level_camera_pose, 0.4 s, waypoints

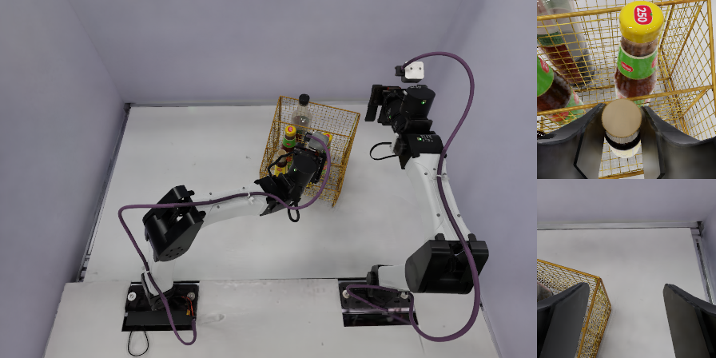R 316 625 609, 2 28 96, 100 -1 -2, 68. L 130 767 523, 43 27 86, 90 0 -45, 28. Camera 950, 0 86 51, 100 0 0
R579656402502528596600499498068 L533692381543527586590500455028

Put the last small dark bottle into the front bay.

L531695380541529586590503456000
